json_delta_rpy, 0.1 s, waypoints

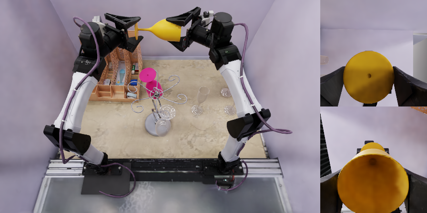R 424 -28 507, 59 81 -2, -2 -1 -100, 80. L 427 99 508, 83 -56 -1, 1 0 100, 75. Camera -161 11 951, 49 0 -87, 0 -100 0

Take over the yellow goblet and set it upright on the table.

{"right": {"position": {"x": 0.1, "y": 0.1, "z": 0.0}, "grip": 0.45}, "left": {"position": {"x": -0.1, "y": -0.1, "z": -0.6}, "rotation": {"roll": 0.5, "pitch": 0.0, "yaw": 0.2}, "grip": 0.39}}
